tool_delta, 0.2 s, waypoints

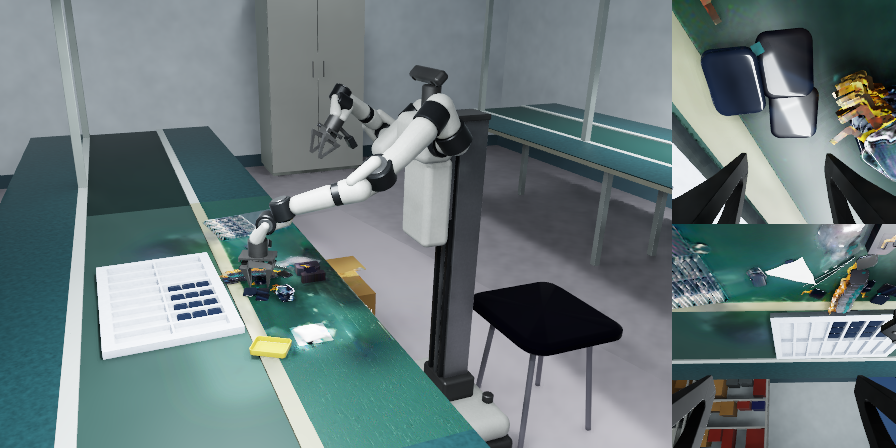R -64 488 2045, -52 83 -20, 34 -1 -94, 89. L -223 776 1628, -1 100 0, 100 1 -8, 48. Camera 829, 0 34 94, 100 0 0

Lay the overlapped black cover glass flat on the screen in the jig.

L502504527499500497501
